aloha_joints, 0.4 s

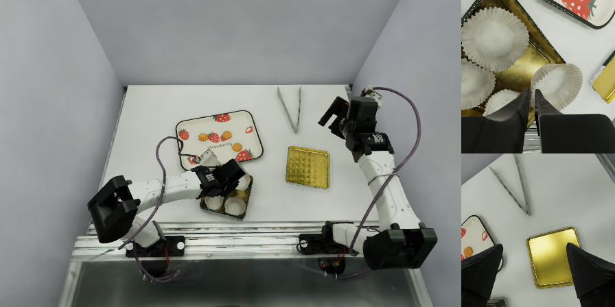R joints 0 66 66 -33 11 29, 345 -316 260, 81 -18 -55, -40 -87 -30, 83. L joints -59 83 51 -33 -23 -92, 200 35 87, 53 -14 -84, 49 -75 44, 4. Camera -169 45 952, 50 -1 -86, -1 -100 0
[-1.037, 1.450, 0.891, -0.575, -0.409, -1.606, 0.04, 0.003, 1.155, 1.143, -0.585, 0.193, 0.498, 1.00]

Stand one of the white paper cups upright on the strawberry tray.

[-0.861, 1.356, 1.024, -0.803, -0.390, -1.560, 0.00, 0.003, 1.155, 1.143, -0.585, 0.193, 0.498, 1.00]
